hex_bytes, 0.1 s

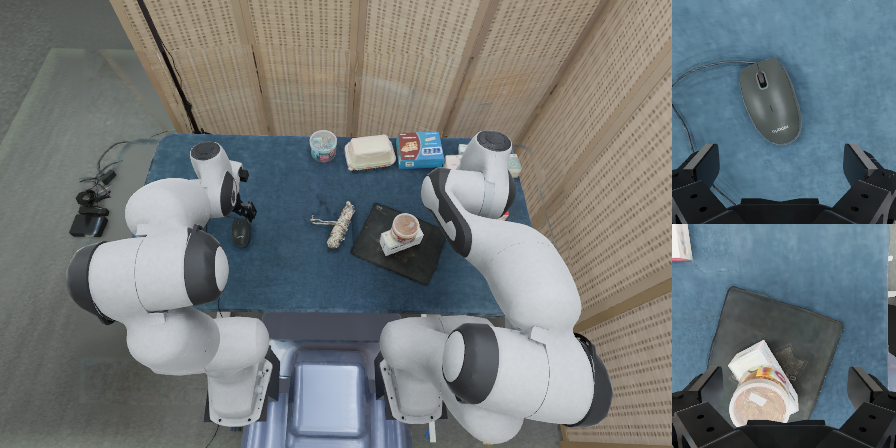R 329 950 521, 0 100 0, -13 0 -99, 85. L -300 1068 585, 0 100 0, 98 0 -21, 85. Camera 1210, 1 88 47, 100 -1 0

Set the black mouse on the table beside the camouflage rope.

80080080080080080000081A7E987F7F87FE71E004
